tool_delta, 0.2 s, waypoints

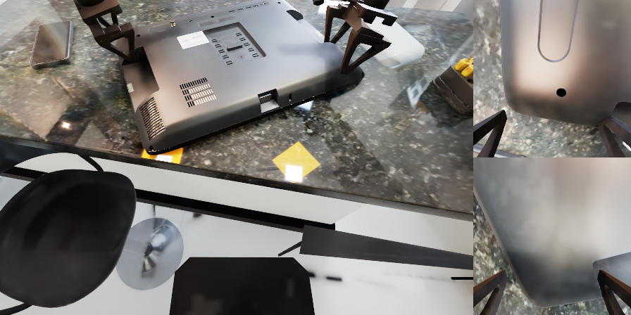R 203 265 391, -22 96 -17, -4 16 99, 100. L -247 267 442, 5 99 14, 52 10 -85, 100. Base. Camera 308, 0 87 50, 100 0 0

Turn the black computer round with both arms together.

R497487506501499497499 L496465487506503493499 B500500501
